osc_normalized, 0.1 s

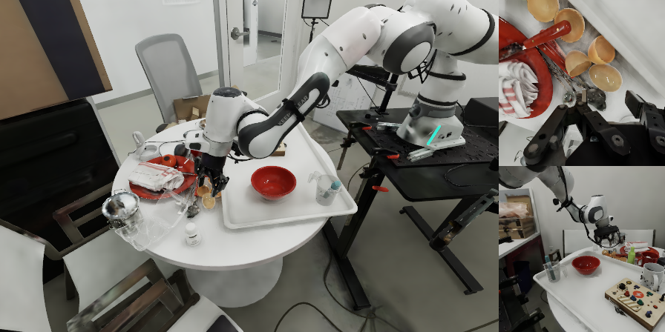R 800 151 78, 25 3 -97, -69 70 -16, 53. Camera 707 723 636, -7 -77 -63, -100 9 0

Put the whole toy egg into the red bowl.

[0.004, -0.001, -0.005, -0.030, -0.004, 0.107, -0.29]
